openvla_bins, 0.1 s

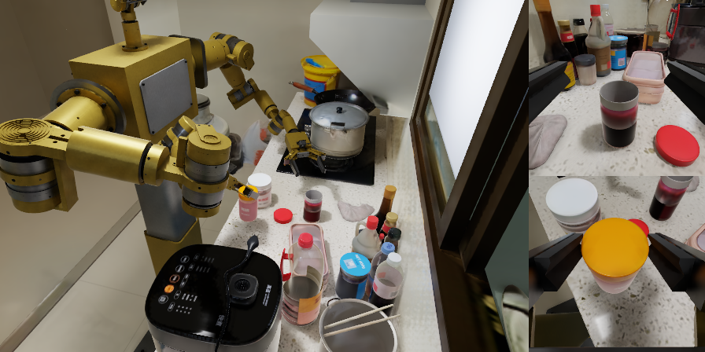R -54 51 1172, 50 31 81, 71 39 -59, 64. L 171 -8 1257, 21 69 -70, -98 13 -17, 89. Camera 873, 0 -83 -56

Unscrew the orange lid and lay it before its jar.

130 127 127 128 131 130 65 128 128 128 128 128 128 255
